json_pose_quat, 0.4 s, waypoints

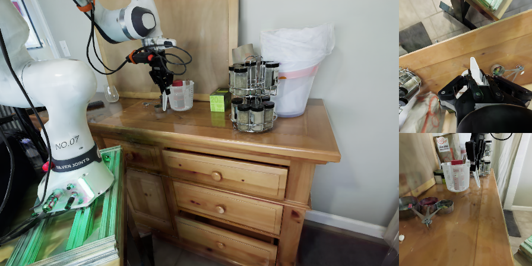R 329 258 137, 8 7 -99, -50 86 2, 28. Camera 217 -590 350, 25 85 -46, 94 -32 -10
{"arm": {"position": [0.329, 0.258, 0.137], "rotation": [0.046, -0.260, 0.964, 0.022], "gripper": 0.028}}

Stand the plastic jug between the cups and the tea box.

{"arm": {"position": [0.352, 0.254, 0.120], "rotation": [0.069, -0.260, 0.963, 0.017], "gripper": 0.000}}
